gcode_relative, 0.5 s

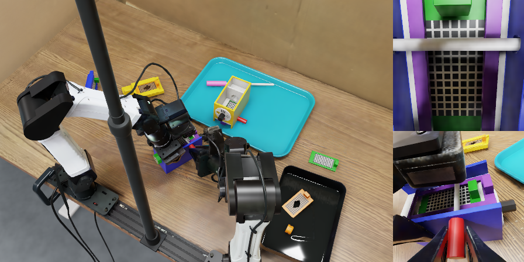R 249 31 85, 25 88 -40, 85 -40 -34, 15. L 225 103 61, 24 -7 -97, -41 -91 -4, 71. Camera -259 -285 1067, 48 29 -83, 51 -86 -1

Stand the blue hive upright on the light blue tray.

T1 G91 G1 X-3.7 Y-8.2 Z-4.5 A-0.2 B0.3 C-0.4 S0.0
T2 G91 G1 X0.1 Y0.7 Z0.4 A0.3 B0.0 C0.1 S30.0
